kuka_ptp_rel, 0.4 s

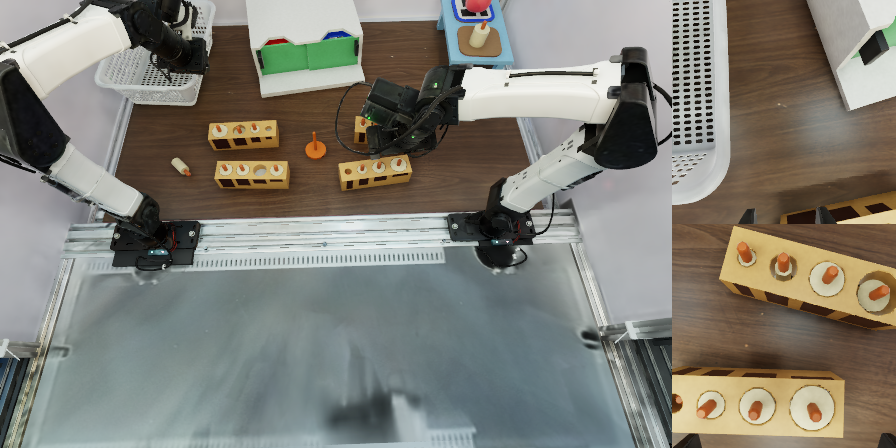R joints 68 80 60 -57 20 57, 158 -166 130, 40 6 -91, 16 -99 1, 89. L joints -22 86 72 -44 -7 -12, 364 283 177, 53 -7 -85, -13 -99 0, 29. Camera -291 -23 746, 39 -1 -92, -3 -100 0

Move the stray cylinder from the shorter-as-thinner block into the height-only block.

L: PTP_REL {A1 -7.38, A2 -4.11, A3 -11.08, A4 5.99, A5 -1.33, A6 -1.95}
L: GRIP(28.2)
